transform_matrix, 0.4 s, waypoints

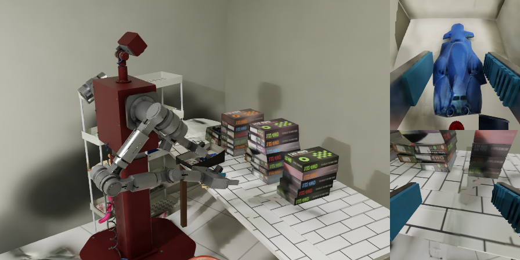R 288 -385 135, 94 1 -35, 1 -100 1, 74. L 494 33 37, 79 1 -62, 1 -100 0, 54. Camera -668 -1443 879, 55 76 -34, 81 -59 0
right matrix: 0.353 0.015 0.936 0.288 0.011 -1.000 0.012 -0.385 0.936 0.006 -0.353 0.135; gripper: 0.074
left matrix: 0.615 0.009 0.788 0.494 0.003 -1.000 0.010 0.033 0.788 -0.004 -0.615 0.037; gripper: 0.054

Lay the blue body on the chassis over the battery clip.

right matrix: 0.353 0.015 0.935 0.288 0.012 -1.000 0.011 -0.383 0.935 0.007 -0.354 0.133
left matrix: 0.614 0.008 0.789 0.494 0.004 -1.000 0.007 0.033 0.789 -0.001 -0.614 0.038; gripper: 0.051
